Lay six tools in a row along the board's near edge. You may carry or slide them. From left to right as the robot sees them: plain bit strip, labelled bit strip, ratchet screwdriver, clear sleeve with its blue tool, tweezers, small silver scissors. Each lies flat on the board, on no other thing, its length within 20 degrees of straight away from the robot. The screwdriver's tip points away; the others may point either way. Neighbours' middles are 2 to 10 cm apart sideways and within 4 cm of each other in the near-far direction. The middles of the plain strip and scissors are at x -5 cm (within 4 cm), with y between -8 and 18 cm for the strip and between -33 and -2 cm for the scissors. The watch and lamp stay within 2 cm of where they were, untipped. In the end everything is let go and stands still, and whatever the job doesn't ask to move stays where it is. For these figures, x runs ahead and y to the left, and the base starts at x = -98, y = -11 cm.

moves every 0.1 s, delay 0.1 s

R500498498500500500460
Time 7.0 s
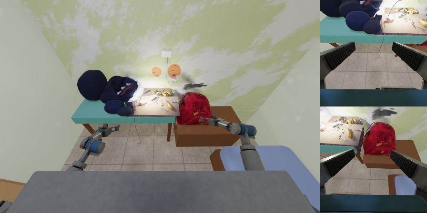C546 R595688394498569573600501503087e602639251 L397698381498567574600500502093e395641236 E500547

R499499494499500499460
R499500496499500499467 L500499502
R499503497500499500486
R499503498
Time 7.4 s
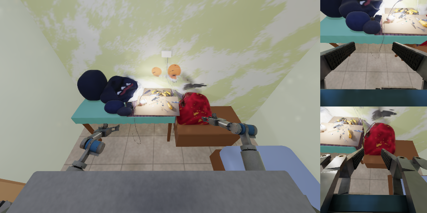C546 R595687394497568573600501503047e603639251 L397698381498567575600500502093e395641236 E500547

R499503498
R498503498
R499503498
R500502499
hold
R502505491498502501500e497501495
R511517467494509505500e492504479
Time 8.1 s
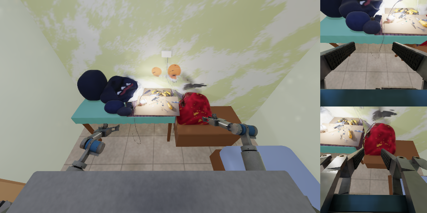C546 R595688392498569572600501502047e601639247 L397698381498567575600500502093e395641236 E500547

R524531437490518509500e486505459
R538540408486525511500e481503443
R551543382484532511500e479498432
R562539364482536508500e478491428
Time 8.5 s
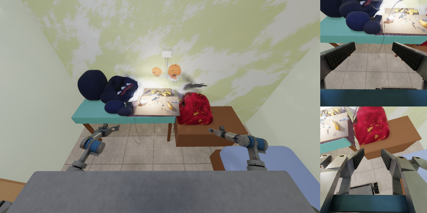C546 R611703355510582556592514463047e595639228 L397698381498567575600500502093e395641236 E500547

R564529358482537504500e479485432
R560516363484535501500e481481439
R547505387487527498500e485482453
R527500431492516498500e491488472
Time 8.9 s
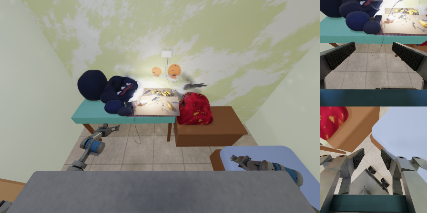C546 R639710296530592524559502419047e588634204 L398698382499567575600500501093e395641236 E500547

R510500473497506499500e497495489
R502500495
hold
hold
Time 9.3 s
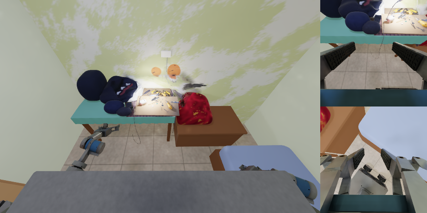C546 R640710293531593522557500418047e587632201 L397698381498567575600500502093e395641236 E500547

hold
B505501504
B510502506
B514503508
B518504509
B519505509
B519505509
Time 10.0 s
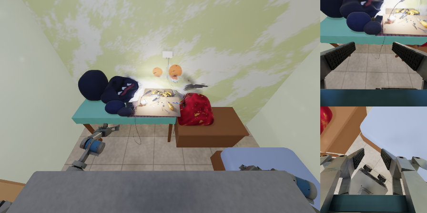C547 R639712293531593522557500418047e585634200 L397700382499567575600500501093e394643236 E500547

B519505509
B519505509
B518505509
B518506509
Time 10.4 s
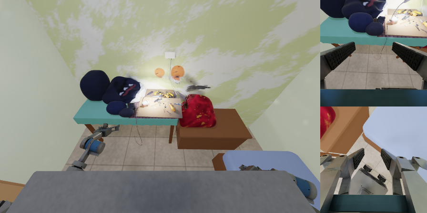C547 R640710295531593522558500418047e588632201 L396698381498567575600500503093e396641235 E500547

B518506509
B519506509
B519505509
B519505509
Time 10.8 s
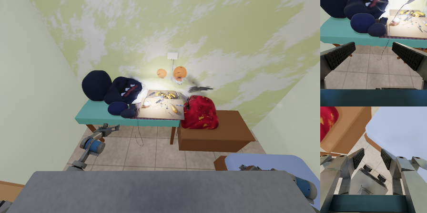C546 R641710299531593522558500419047e589632206 L397697384497567575600500503093e397640238 E500547

B519505509
B519505509
B519505509
B519505509
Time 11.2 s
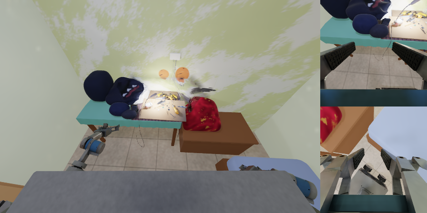C547 R645713293531593522557500418047e592635200 L402701381498567575600500502093e401644236 E500547

B519505509
B519506509
B519506509
B519506509
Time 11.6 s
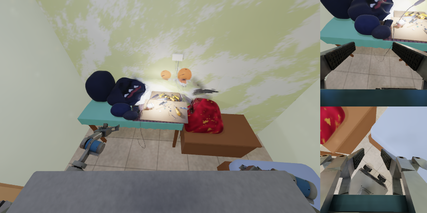C547 R639712297531593522557500418047e586634204 L396700385498567575600500502093e395642239 E500547

B519505509
B519505509
B518505509
B518505509
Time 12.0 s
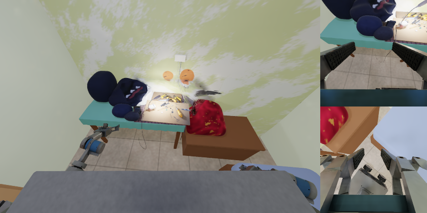C546 R642710296531593522557500418047e589632203 L399697383498567575600500502093e398640237 E500547

B518505509
B519505509
B519505509
B519505509
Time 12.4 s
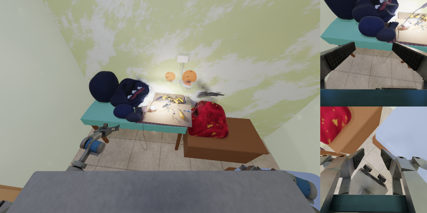C547 R645712295531593522557500418047e591633203 L402699384498567575600500502093e400642239 E500547

B519506509
B519506509
B519506509
B519505509
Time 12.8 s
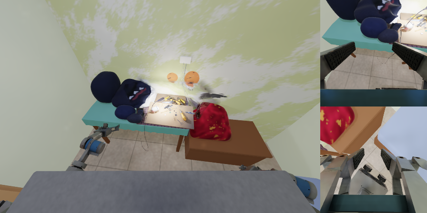C547 R640710296531593522557500418047e587632203 L397698384498567575600500502093e396641238 E500547

B519505509
B519505509
B519505509
B519505509
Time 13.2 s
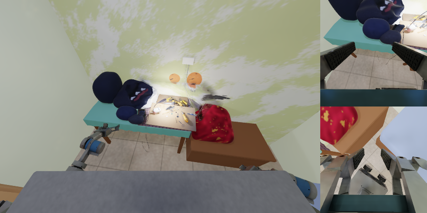C546 R642706292531593521556500417047e588627199 L400693382499567575600500501093e397636236 E500547

B519505509
B519505509
B519505509
B519505509
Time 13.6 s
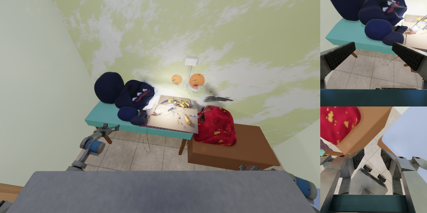C547 R642710294531593522556500417047e589632202 L400698384499567575600500501093e398641238 E500547

B519505509
B519505509
B519506510
B519506509
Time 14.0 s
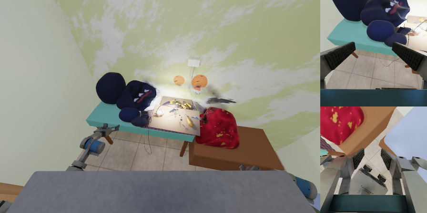C547 R638714291531593522556500417047e585636199 L396702381499567575600500501093e394645235 E500547

B519506509
B519505509
B519505509
B518505509
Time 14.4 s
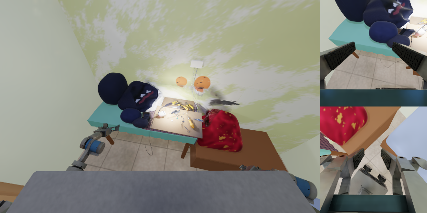C547 R641711295531593522557500418047e589633202 L398698382498567575600500502093e397641237 E500547

B519505509
B519505509
B519505509
B519505509
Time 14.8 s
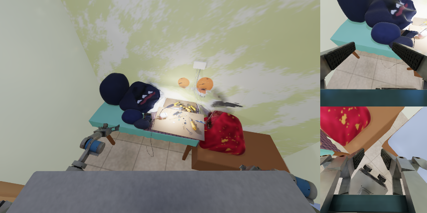C546 R639706294531593521556500417047e585628201 L397694384499567575600500501093e394637238 E500547

B519505509
B519505509
B519505509
B519505509
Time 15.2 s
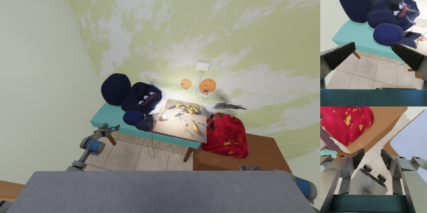C547 R640712295531593522557500418047e586633202 L397699384499567575600500502093e395642238 E500547

B519505510
B519505509
B519505509
B519505509
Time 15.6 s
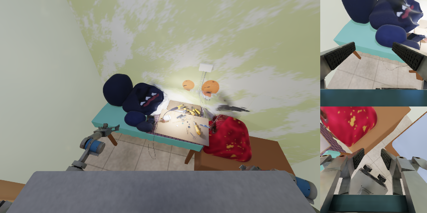C547 R639713294531593521556500417047e585634202 L397700385499567575600500501093e394643239 E500547

B519505509
B519505509
B519505509
B519505509
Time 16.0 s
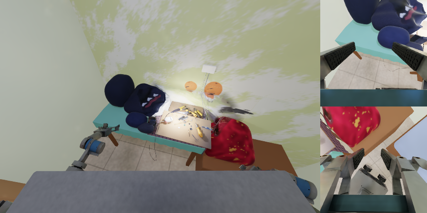C546 R645711297531593522557500418047e592632204 L402698384498567575600500502093e401641238 E500547

B519505509
B519505509
B519505509
B519505509
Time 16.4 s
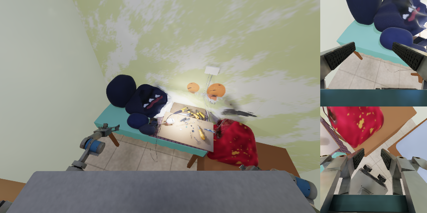C547 R638706296531593522557500418047e585627202 L395693383498567575600500502093e394636238 E500547

B519505509
B519505510
B519505509
B519506509
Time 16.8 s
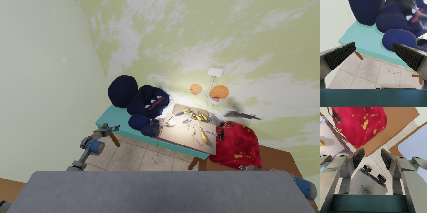C546 R641710299531593522557500418047e588632206 L398697387498567575600500502093e396640241 E500547

B519506509
B519505509
B519505509
B519505509
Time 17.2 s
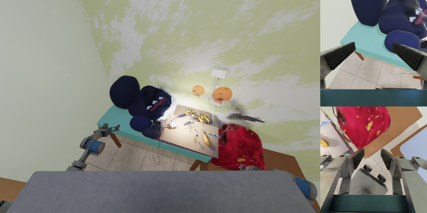C546 R642710296531593522558500418047e590632203 L399697382497567575600500503093e399640236 E500547

B519505509
B519505509
B519505509
B519505510
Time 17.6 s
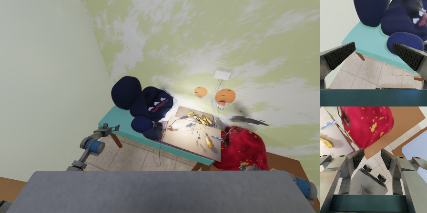C547 R639713293531593522557500418047e586634200 L396700381498567575600500502093e395643236 E500547

B519505509
B519505509
B519505509
B519505509
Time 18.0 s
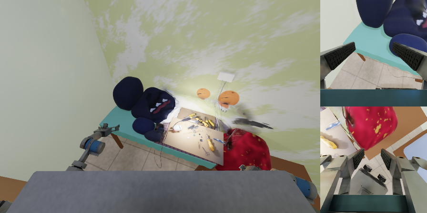C547 R644715290531593522557500418047e592637197 L402702378498567575600500502093e400645232 E500547

B519505509
B519505509
B519505509
B519505509
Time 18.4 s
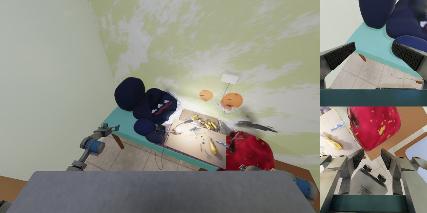C547 R638711290531593521556500417047e584633198 L396698380499567575600500501093e393641235 E500547

B519505509
B519505509
B519505510
B519505509
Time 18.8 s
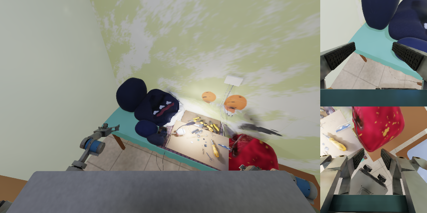C547 R638713288531593522557500418047e585635195 L395700377498567575600500502093e393643231 E500547

B519505509
B519505509
B519505509
B519505509
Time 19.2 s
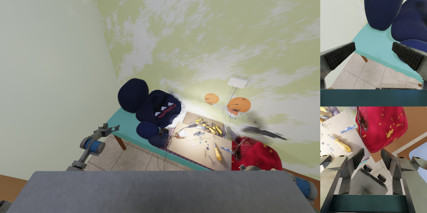C546 R638708292531593522557500418047e585629199 L396695380498567575600500502093e394638235 E500547

B519505509
B519505509
B519505509
B519505509
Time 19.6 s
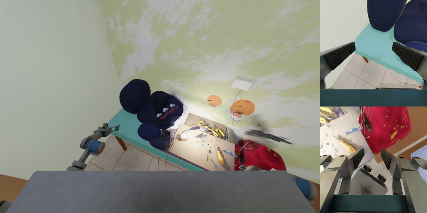C545 R639709296531593521555500417047e584631204 L398697389500567575600500500093e393640243 E500547

B519505509
B519504509
B519504509
B520504509
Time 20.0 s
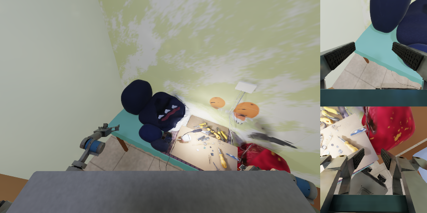C547 R644711296531593522557500418047e591632203 L402698385498567575600500502093e399641239 E500547

B520505509
B520505509
B519505509
B519505509
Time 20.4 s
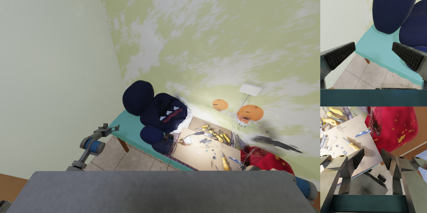C547 R640713294531593522557500418047e587634201 L398700383498567575600500502093e396643237 E500547

B519505510
B519505510
B519505509
B519505509
